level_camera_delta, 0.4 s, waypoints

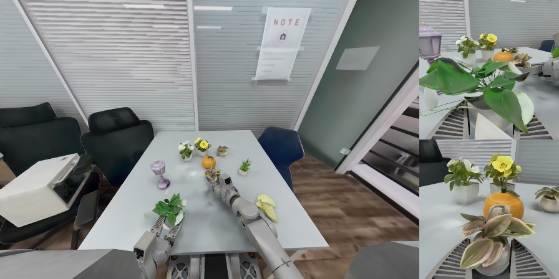R 17 608 519, -40 34 85, 90 0 43, 63. L -156 570 281, 23 25 94, 97 0 -24, 71. Base. Camera 632, 0 53 85, 100 0 0

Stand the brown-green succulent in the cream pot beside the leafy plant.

R500487500500500500492 L500500500500500500490 B500500500
